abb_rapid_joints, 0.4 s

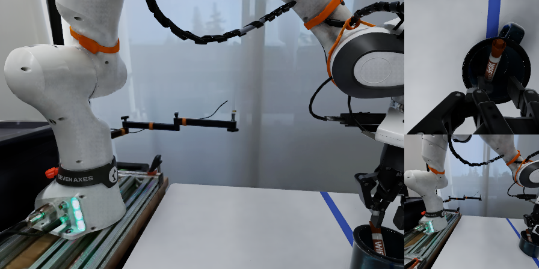R joints -12 25 6 -113 7 137 75, 605 -46 141, -1 13 -99, 100 4 -1, 35. Camera 350 -485 418, -17 95 -28, 99 17 -1
MoveAbsJ [-12.1,25.0,5.8,-113.2,7.0,136.9,75.5], vmax, fine, tool0;
g_MoveTo 34.7;

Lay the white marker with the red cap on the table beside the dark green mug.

MoveAbsJ [-12.1,25.4,5.8,-112.1,7.9,136.5,76.0], vmax, fine, tool0;
g_MoveTo 35.2;
